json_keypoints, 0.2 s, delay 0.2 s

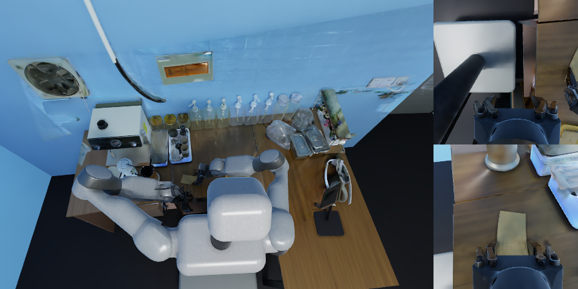R 449 146 11, 8 53 -84, 99 -14 0, 61. L 257 139 118, 0 -34 -94, 100 0 0, 76. Camera -109 28 1485, 49 -3 -87, -4 -100 1
{"right": {"points": [439.9, 81.7, 111.6, 409.0, 151.3, 10.3, 489.7, 140.0, 10.7]}, "left": {"points": [256.6, 179.8, 231.2, 305.0, 138.7, 118.7, 209.4, 138.6, 118.3]}}

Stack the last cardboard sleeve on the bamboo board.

{"right": {"points": [439.0, 62.0, 133.5, 411.6, 130.3, 31.9, 484.0, 120.2, 31.9]}, "left": {"points": [256.6, 179.8, 231.2, 305.3, 138.7, 118.7, 209.1, 138.6, 118.2]}}
